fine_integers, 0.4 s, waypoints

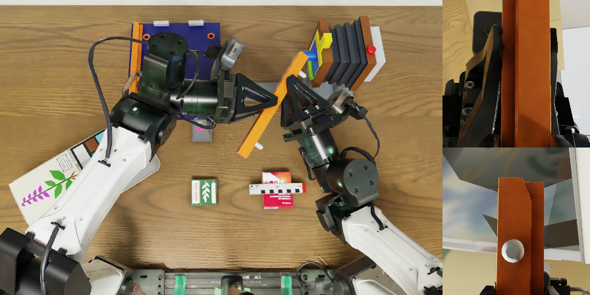R 331 -90 327, 83 44 34, 23 27 -93, 20. L 295 -52 329, -1 -99 -16, -16 -15 97, 21. Camera 22 31 890, 33 -1 -94, 0 -100 1
33054,-9039,32719,-10436,7212,-8241,1984,29529,-5151,32916,17221,-1478,1163,2121

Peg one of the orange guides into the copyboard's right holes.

33054,-9039,32719,-10436,7212,-8241,4408,29581,-5065,32904,17220,-1480,1163,800
